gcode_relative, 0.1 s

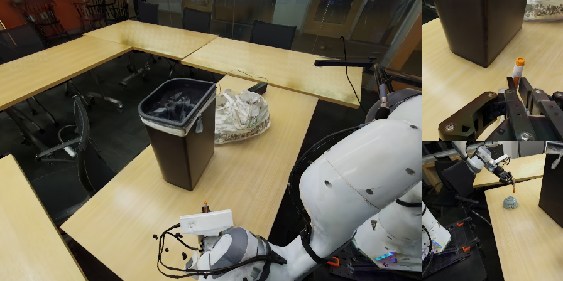R 604 113 175, 37 -80 -48, -91 -41 -1, 9. Camera 490 424 838, 20 -68 -70, -96 -27 -1

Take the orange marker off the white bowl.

G91 G1 X9.9 Y1.7 Z-4.1 A-0.2 B-0.2 C0.7 S0.5
